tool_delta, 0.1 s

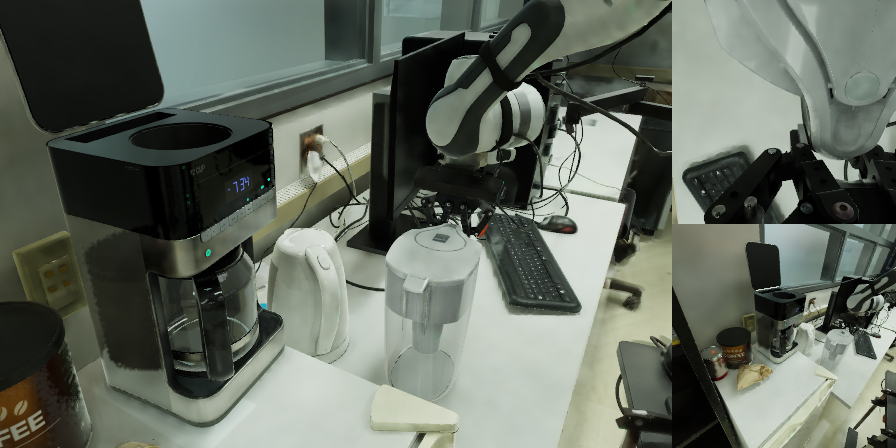R 221 456 850, -1 100 1, -90 -1 43, 34. Camera 654, 0 44 90, 100 0 0

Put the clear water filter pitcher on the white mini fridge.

R512491493501500491466
